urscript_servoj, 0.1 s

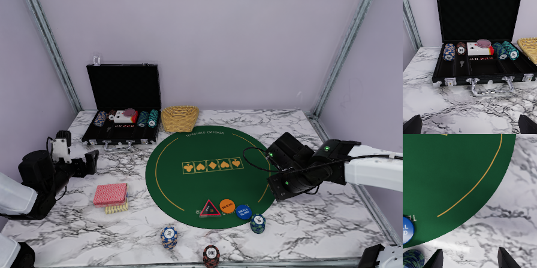R joints 45 75 50 -46 19 22, 234 -243 97, 45 -1 -89, 30 -94 16, 51. L joints 0 89 12 63 4 -1, 365 388 96, 97 -7 -23, -6 -100 3, 95. Camera -160 -6 637, 76 0 -65, 0 -100 1
servoj([0.7860, 1.3116, 0.8738, -0.8002, 0.3270, 0.3753]) # right
rq_move(117) # right
servoj([-0.0056, 1.5542, 0.2157, 1.0939, 0.0719, -0.0194]) # left
rq_move(0) # left

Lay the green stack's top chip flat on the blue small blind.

servoj([0.8662, 1.4503, 1.0332, -1.0162, 0.1752, 0.4444]) # right
rq_move(118) # right
